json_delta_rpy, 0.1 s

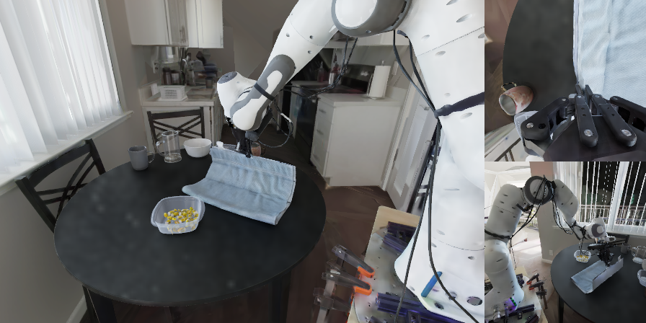R 633 -195 167, 1 -42 -91, -6 91 -42, 9. Camera 135 576 544, 52 -75 -41, -82 -57 1

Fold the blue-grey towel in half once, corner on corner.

{"arm": {"position": {"x": -0.9, "y": 14.8, "z": -1.1}, "rotation": {"roll": -2.0, "pitch": -0.2, "yaw": -0.1}, "grip": 0.00}}
